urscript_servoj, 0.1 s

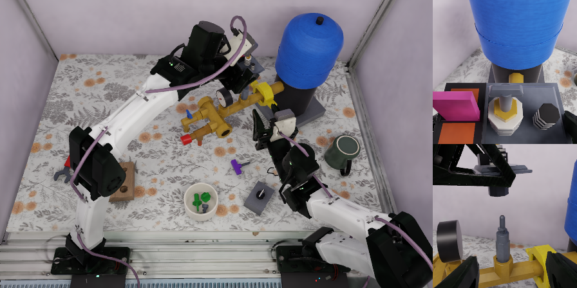R joints 32 63 20 51 15 -3, 327 -157 266, 95 28 11, 28 -96 3, 48. L joints -40 119 123 -33 13 10, 432 -105 324, 51 -72 -47, -83 -55 -5, 80. Camera -161 4 956, 49 -4 -87, -1 -100 4
servoj([0.5649, 1.1051, 0.3417, 0.8827, 0.2625, -0.0583]) # right
rq_move(123) # right
servoj([-0.6962, 2.0718, 2.1489, -0.5736, 0.2338, 0.1822]) # left
rq_move(37) # left

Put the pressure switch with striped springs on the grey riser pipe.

rq_move(119) # right
servoj([-0.7072, 2.1025, 2.1851, -0.6024, 0.2714, 0.1986]) # left
rq_move(147) # left
